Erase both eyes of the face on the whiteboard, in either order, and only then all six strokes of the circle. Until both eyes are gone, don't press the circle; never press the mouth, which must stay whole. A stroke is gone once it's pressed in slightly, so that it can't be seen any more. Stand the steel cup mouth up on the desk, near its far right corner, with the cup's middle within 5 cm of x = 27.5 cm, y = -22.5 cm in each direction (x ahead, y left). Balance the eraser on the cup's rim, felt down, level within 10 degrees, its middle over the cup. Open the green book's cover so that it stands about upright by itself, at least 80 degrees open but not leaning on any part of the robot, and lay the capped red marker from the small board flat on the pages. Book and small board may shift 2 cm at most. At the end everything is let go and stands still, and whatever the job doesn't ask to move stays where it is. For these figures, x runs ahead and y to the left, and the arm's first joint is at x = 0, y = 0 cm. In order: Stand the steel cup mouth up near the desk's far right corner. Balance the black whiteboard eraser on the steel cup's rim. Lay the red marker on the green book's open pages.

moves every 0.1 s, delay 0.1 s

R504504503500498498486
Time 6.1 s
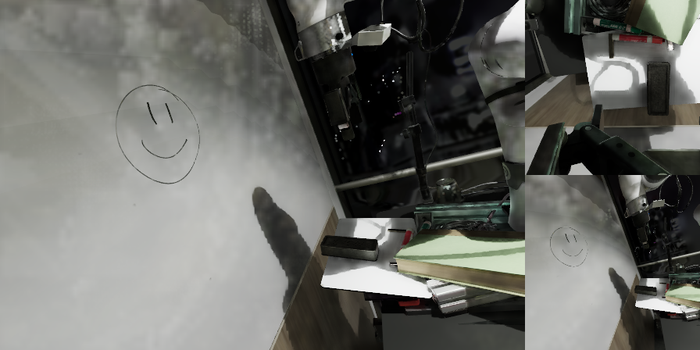C510 R543527389501599516446514417089e656451340

R508509506499496495486
R519521514499490489488
R529532522498485483500
R540544531497480476500
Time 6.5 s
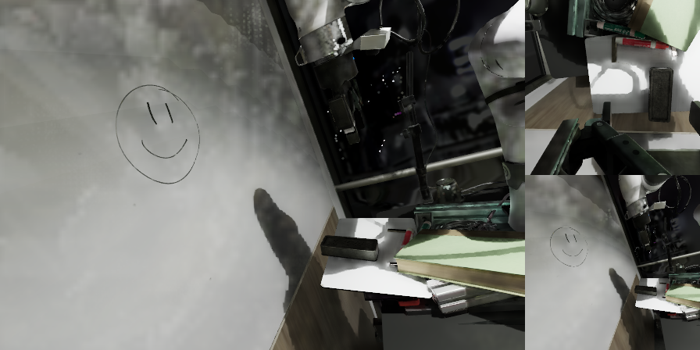C510 R545531391505599516451516414075e655449341

R547551536496477471500
R551555540495475468500
R552556541495474467500
R550557542495473467500
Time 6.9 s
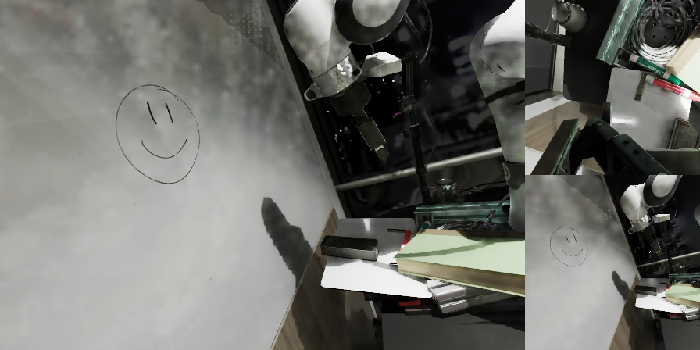C510 R561547401531593518481525405075e643442347

R548557542495473468500
R547558541494473468500
R547559541494473468500
R547559541493473467500
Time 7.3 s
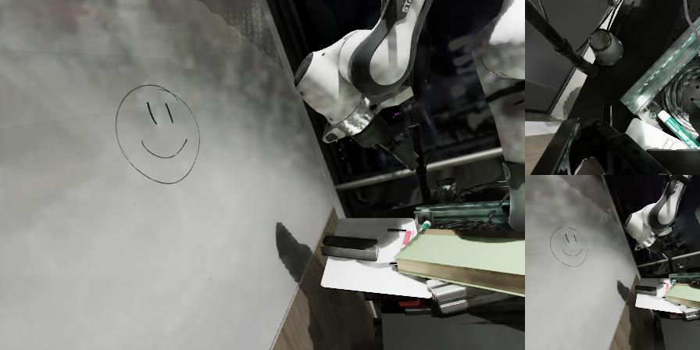C510 R576564413553580528515523404075e624435356

R547560541493474467500
R543557537493476470500
R538555534493479472500
R526543527495485480500
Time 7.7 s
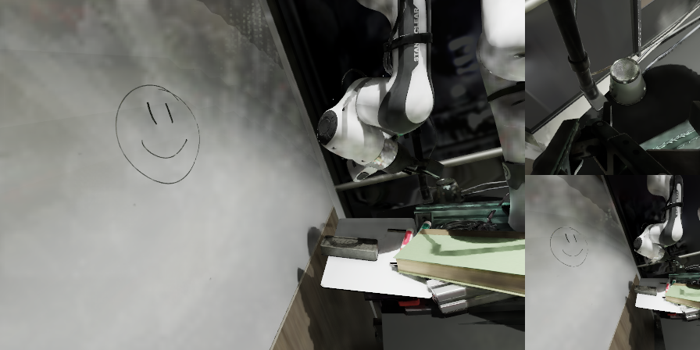C510 R589577423566564539543510410075e603433368

R516533521497490486500
R506521515499495492500
R501511511500497497500
R498504509
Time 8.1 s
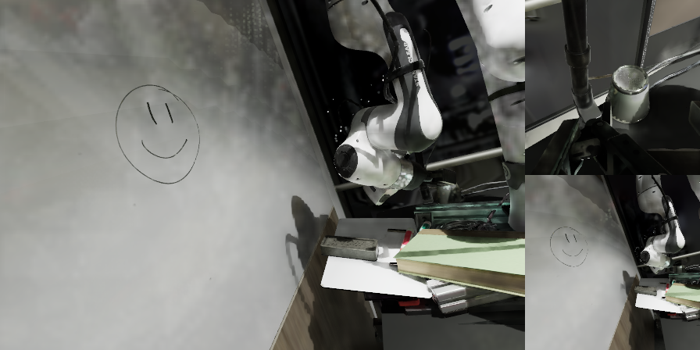C510 R595587427571555544554498416075e587437381

R498500508
R499498508
R500498507
R501498506
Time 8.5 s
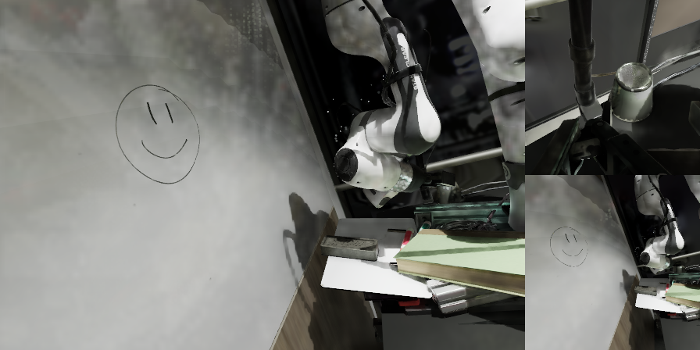C510 R594588428570555545555498417075e585438383

R501499504
R501499502
hold
hold
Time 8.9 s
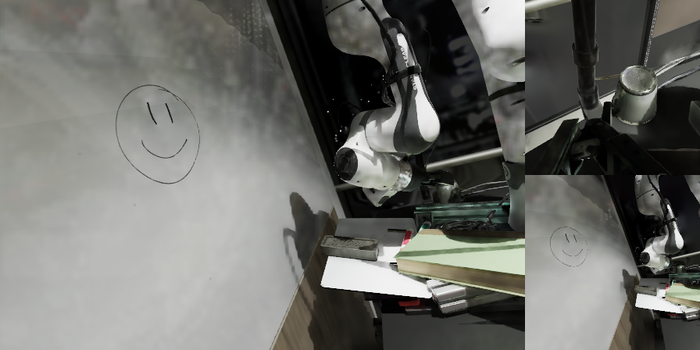C510 R595587429570555545555499416075e585438383

hold
R501501501
R503502502
R509507506
R515512509
R522518511
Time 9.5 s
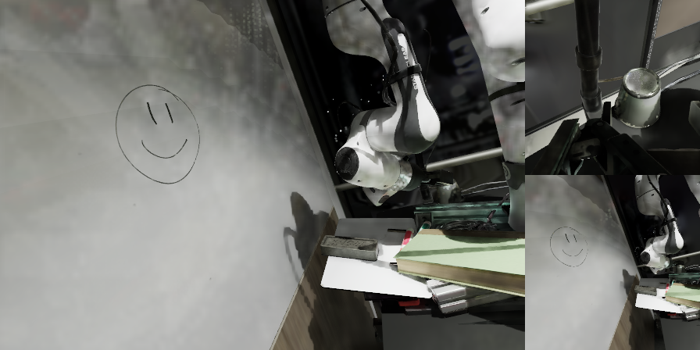C510 R595587431570554547555500417075e585439384

R526523512
R527524510
R525524510
R519521508
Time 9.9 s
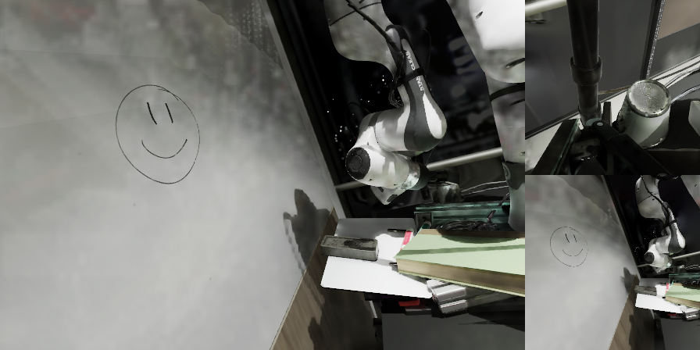C510 R602591436570554547555501417075e584440389

R514518507
R508514504
R505512503
R502509501
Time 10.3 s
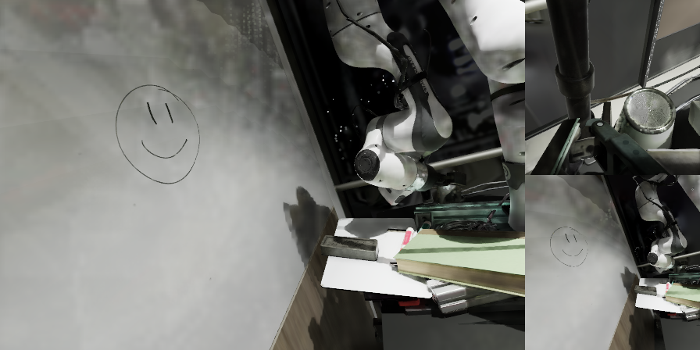C510 R607595438570554546555500416075e583443394

R501507500
R500506499
R500506499
R500506499
R500506499
R500505499
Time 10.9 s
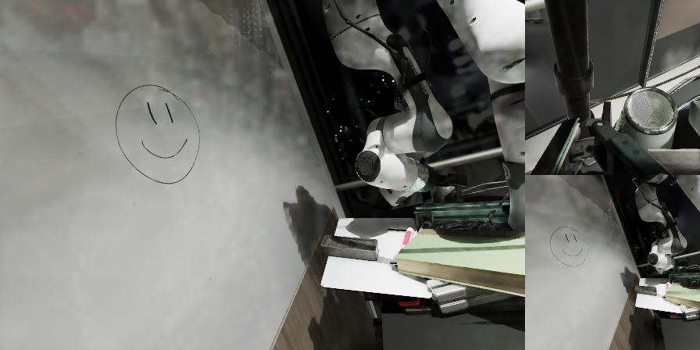C510 R607596438570554546555500416075e582443395

R500504500
R500502500
hold
hold
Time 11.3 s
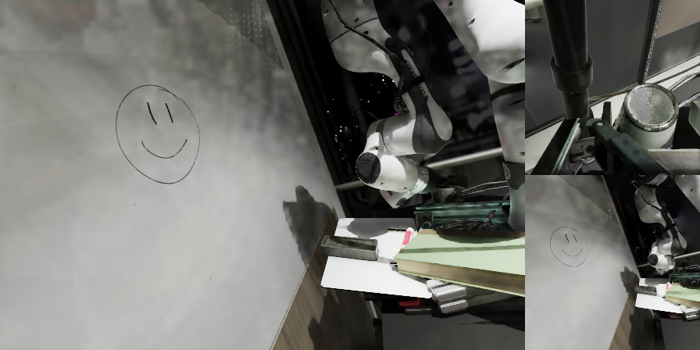C510 R607597438570555546555499416075e581444396

hold
hold
R500499500500500500460
R500499500500500500460
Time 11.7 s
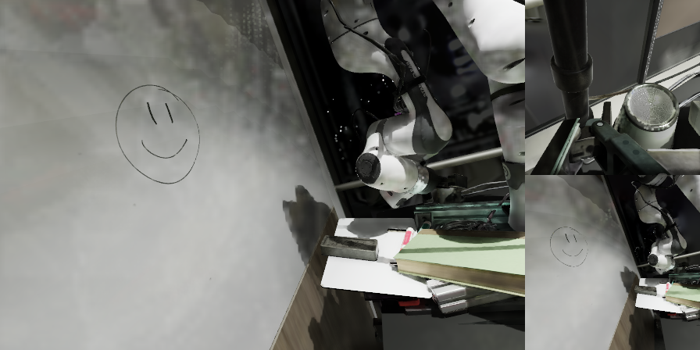C510 R607597438570555546555499416073e581444396

R500499500500500500460
R500499500500500500460
R499494499500500500460
R498490497500500500460
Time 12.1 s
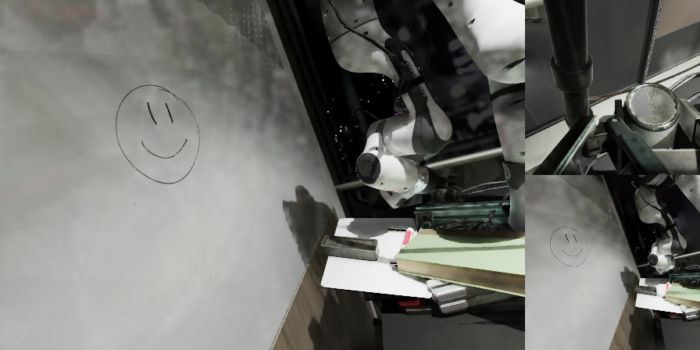C510 R607597438570555546555499416055e581444396

R495478494500500500460
R491465490
R487452485500502501490
R484442482500504501490
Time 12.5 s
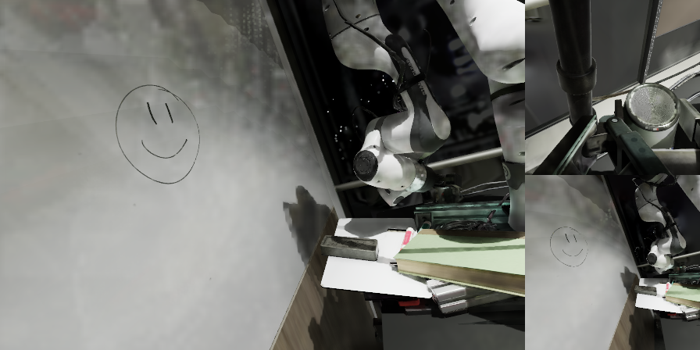C510 R606595438570556545554500416055e583442393

R478445483499512506490
R474452485499519511490
R467466489497530518490
R462477494496537522490
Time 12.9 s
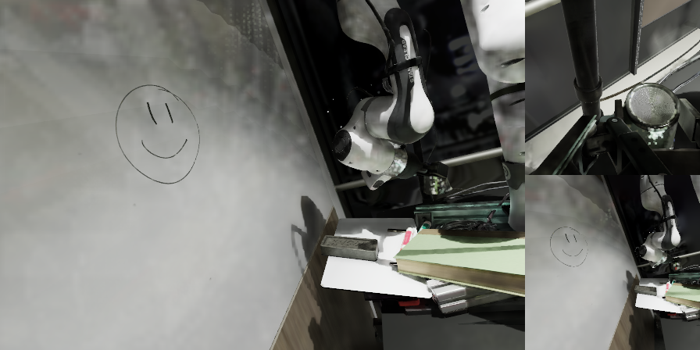C510 R597582435571564531536506407055e595435381

R458486498495543525490
R455493502494546527490
R456499504497546529490
R458503506500545529490
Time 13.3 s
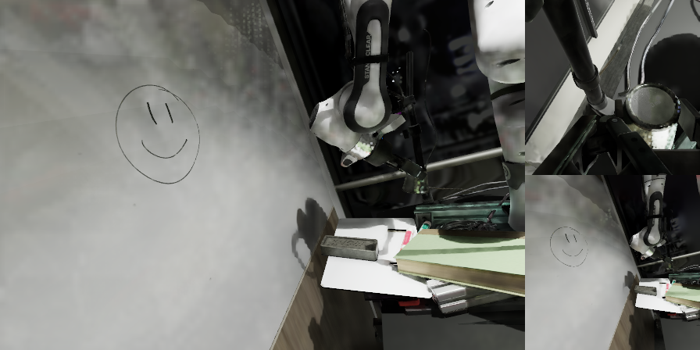C510 R587579435560580503495508400055e600434378

R463509507506544529490
R468513508511544528490
R472517508516545527490
R476519505519545526490
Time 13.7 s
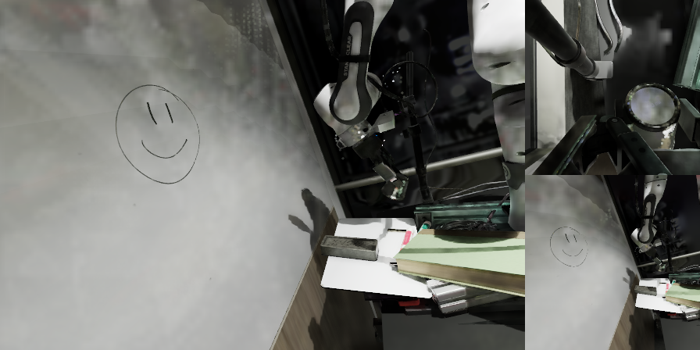C510 R576582441530595490449507414055e603434380

R479520502519543524490
R481519499517540523490
R486520497513531518490
R490523496509523513490
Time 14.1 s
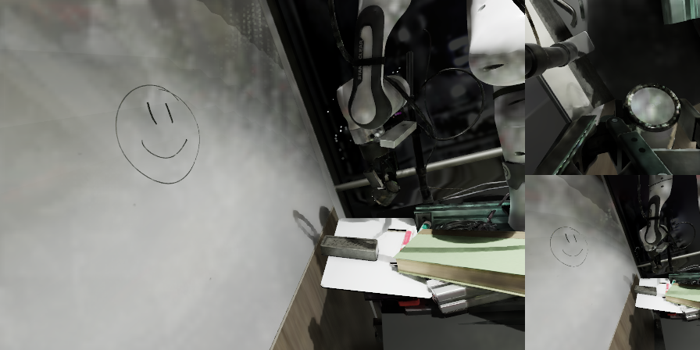C510 R569589446500600506415503447055e603434382

R495525494504514507490
R498527492500508503490
R500525490499504500490
R501522488
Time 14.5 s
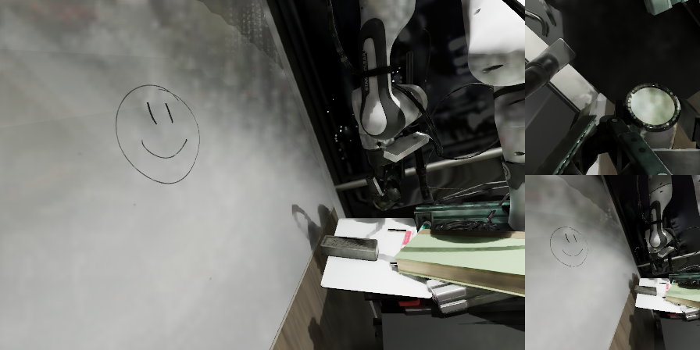C510 R569595445495599511409500458055e600436387

R502519487
R502517486
R501514486
R502516484497500499490
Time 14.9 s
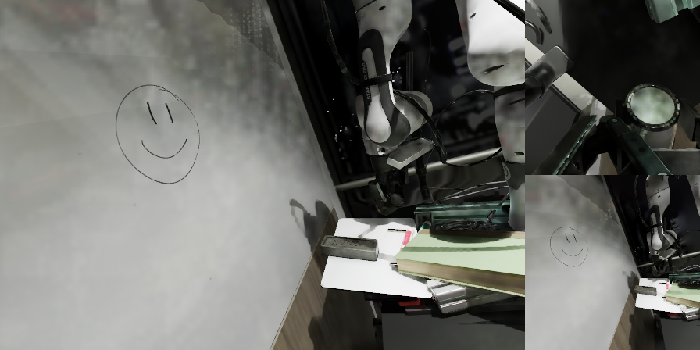C510 R569598444494599512409500458055e597437390

R503517484496500498490
R503519483496500498490
R504521482495500497490
R504523481495500497490
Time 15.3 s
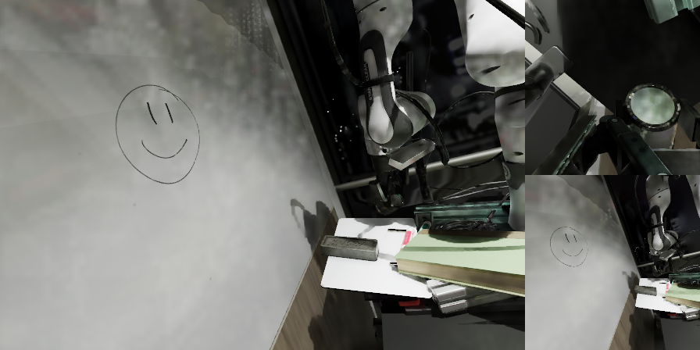C510 R569598444493599514409499458055e597438391

R505524480495500497490
R506526479494500496490
R506527478494500496490
R506528478493500496490
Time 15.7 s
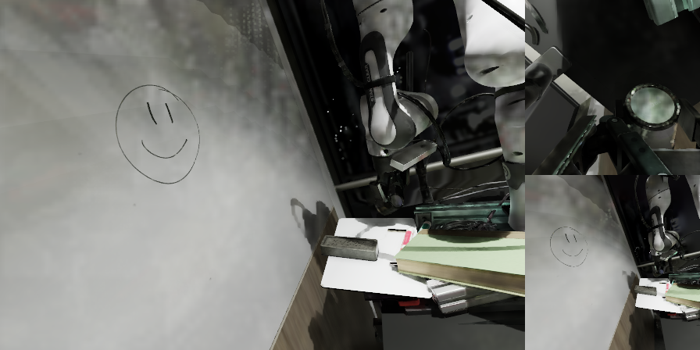C510 R569599444492599515409499458055e596438392

R506527480494500496490
R506524482494500496490
R505520485495500497490
R503516487495500497490
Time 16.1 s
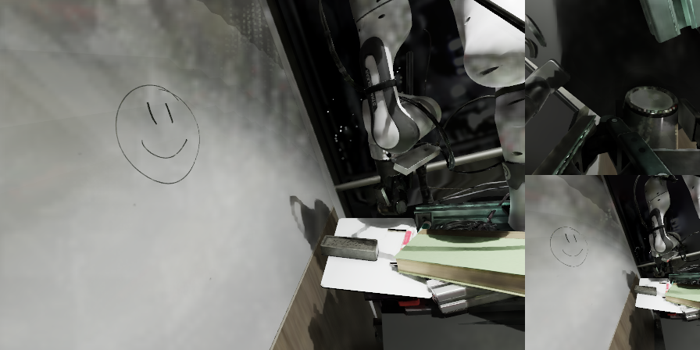C510 R570602442493599513409499458055e594439394

R502513489496500497490
R501511490496500497490
R501510492497500498490
R501510492497500498490
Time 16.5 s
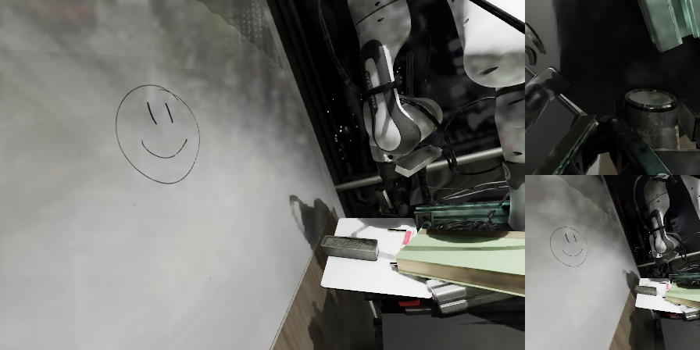C510 R570603441493599512409499458055e593440396

R501510492497500498490
R501510492497500498490
R500505496497500498535
R500500500497500498535
R499499500493500496535
R499498501490500495527
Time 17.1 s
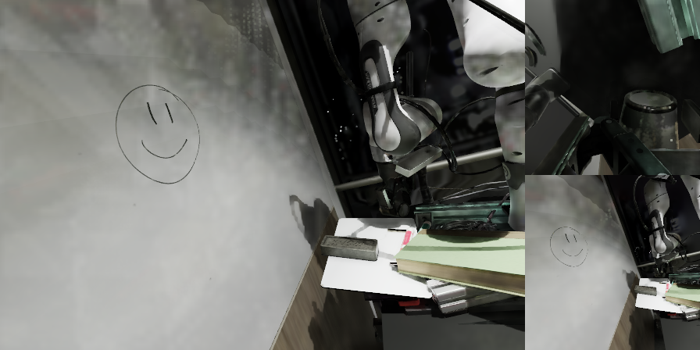C510 R571604440495599510409499458072e594440396

R497495503481500491518
R496491505473500488509
R495488509464500484500
R492486511458500482500
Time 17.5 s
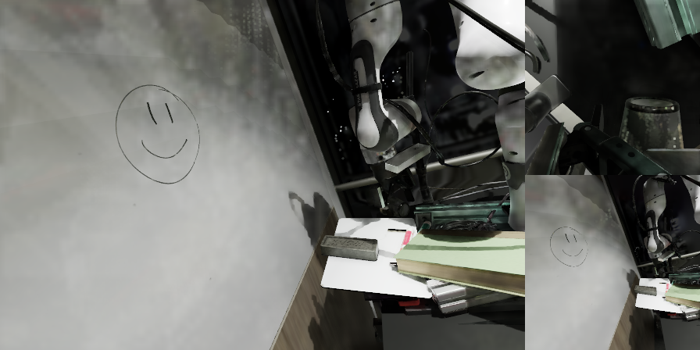C510 R571604440505600491409501459090e594441398

R488491512453500481500
R485501512448500481500
R483510512447501481500
R482517512447502482500
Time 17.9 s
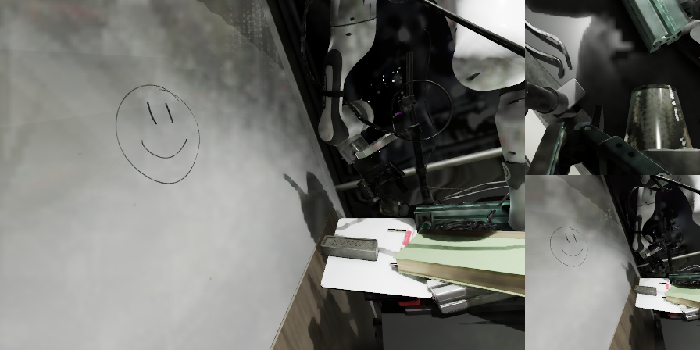C510 R572597443524584452408503460090e590449408

R482520511453502484500
R480518514460502488500
R479512515471501493500
R481505510480501496500
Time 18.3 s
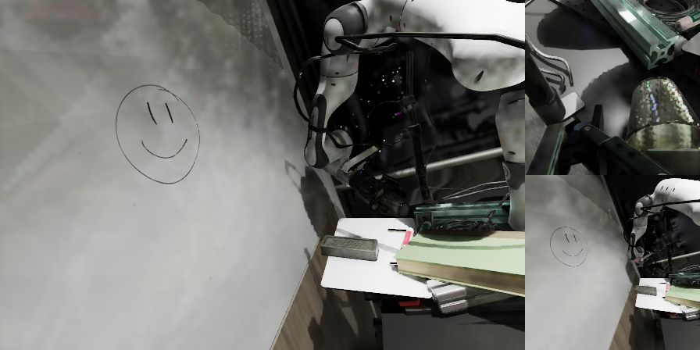C510 R572602444536550421408503461090e581474429

R484499506487501499500
R485494503492501501500
R486492501495501502500
R488491498496501502500
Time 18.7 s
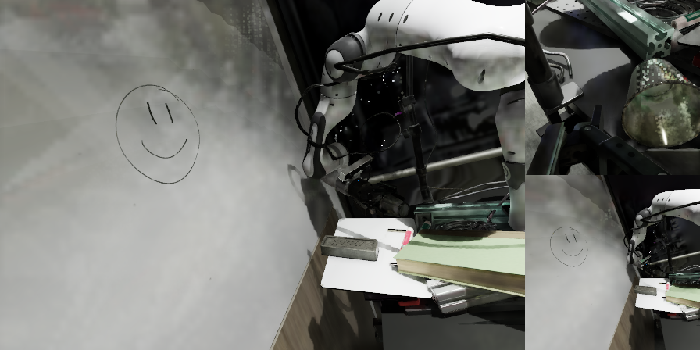C510 R570605447537540416408503460090e579487435

R489491496496501502500
R491494496497500502500
R495498497
R498500498
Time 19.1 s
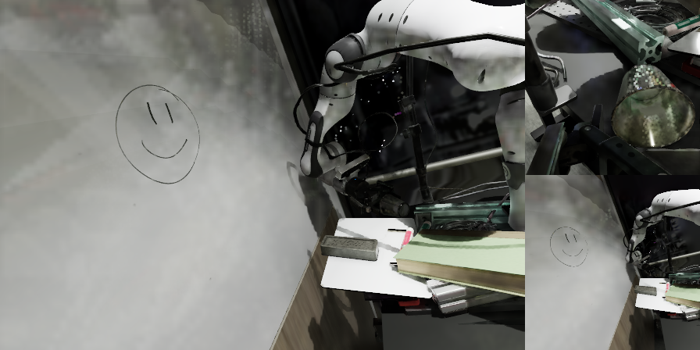C510 R568602446536538415408500461090e578488435

R500501498
hold
hold
hold
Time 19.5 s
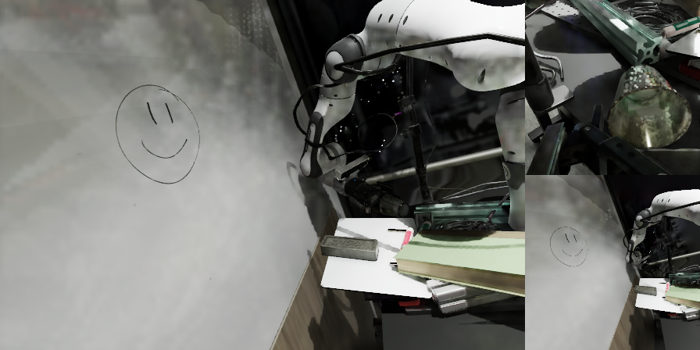C510 R567602446536537414408499461090e578488435

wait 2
R500500501500500499460
R500500501500500499460
R500499501500500499460
R500500500500500499460
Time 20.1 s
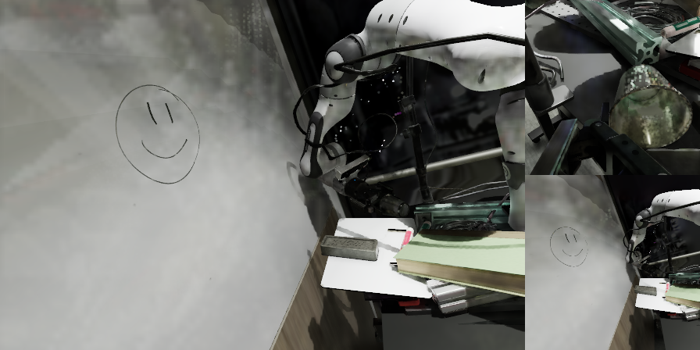C510 R567602446536537414408499461073e578488435

R501497500502500500460
R501494500504501501460
R501489499512501505460
R501483499520501508490
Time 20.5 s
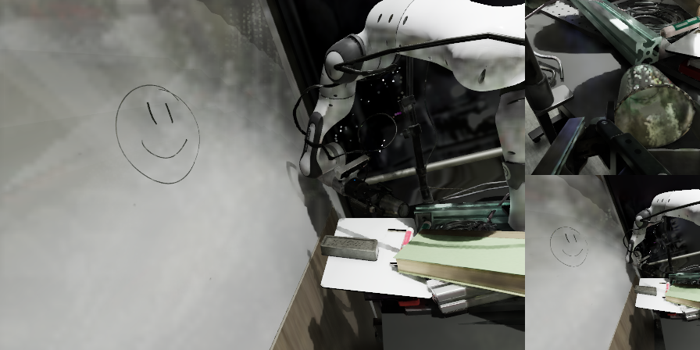C510 R567602446536538415408499461069e578486434

R503480495533500514490
R505477491542499518490
R508476484548497521490
R513476475551495522490
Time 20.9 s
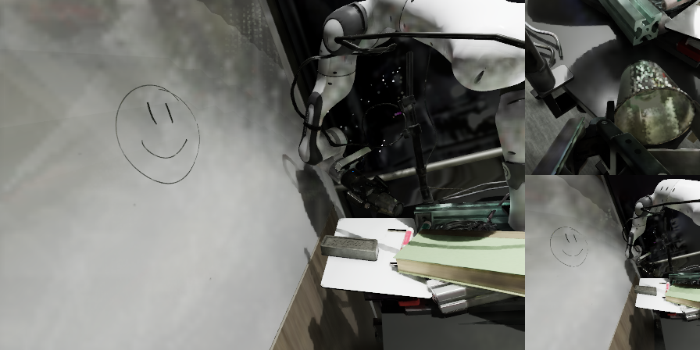C510 R563600454526572436408499461069e584466423

R522482459547494521490
R532493440543493519490
R538507433539492517490
R539514432536492515490
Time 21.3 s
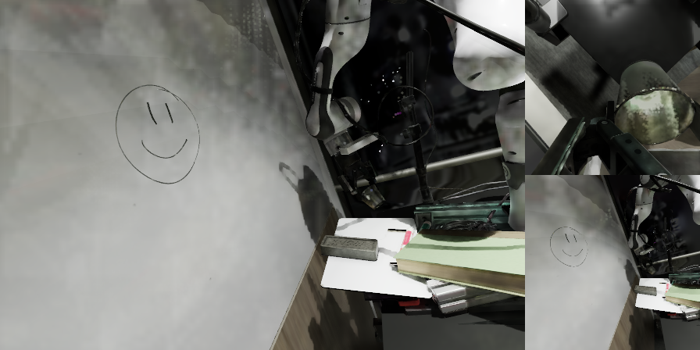C510 R559593461508597477409498459069e592445404

R533514441530493513490
R519505464527494512490
R510501478518496509490
R504502484510497506490
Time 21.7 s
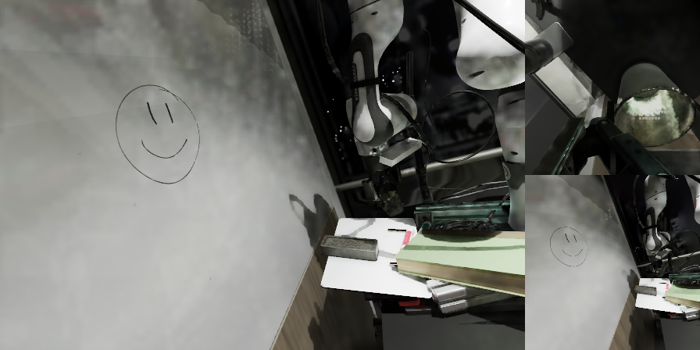C510 R567598449496600509412500453069e597438393

R500502488505498504490
R498503491502499502490
R498502492
R498502492
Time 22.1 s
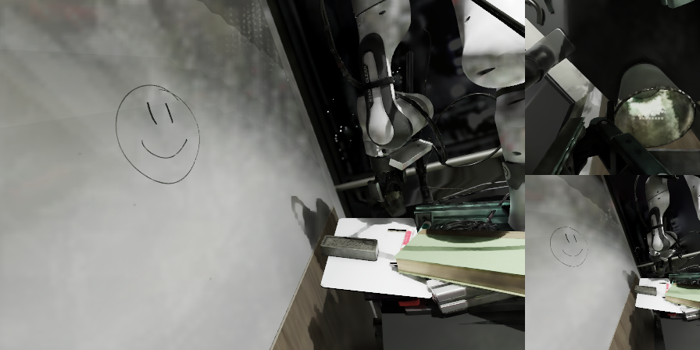C510 R568598447492599514412500452069e596439393

R498502492
R498502492
R498502492
R498502492
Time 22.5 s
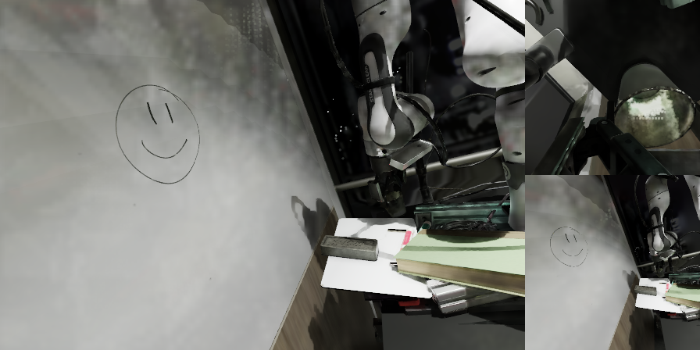C510 R568598447492599515412500452069e596439393

R499502494
R500502495
R500502496
R501502496
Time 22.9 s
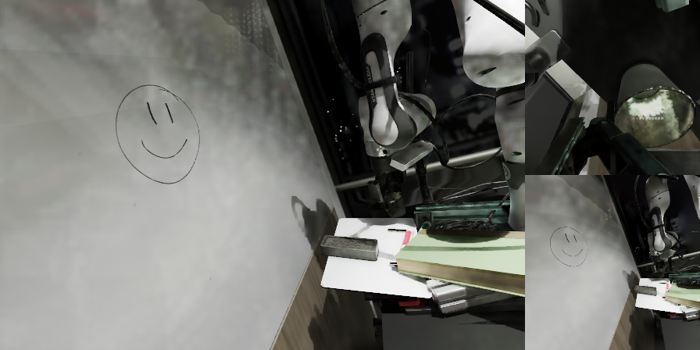C510 R568599446491598515412500452069e596439393

R501502496
R500501498499499500514
R500500500499499500514
R500495500499500500514
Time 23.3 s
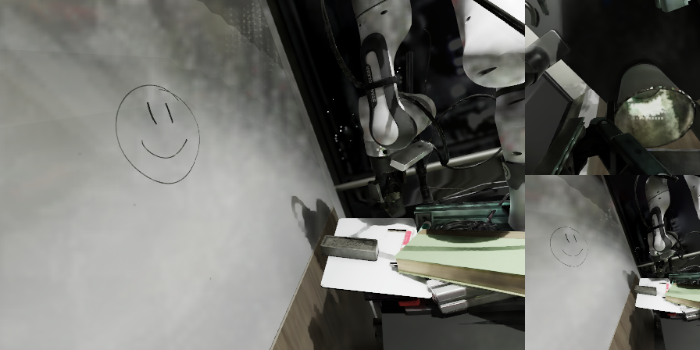C510 R567599446491598515413500451072e596439393

R500490502500500500508
R498475502
R496461501
R487449492500496499500
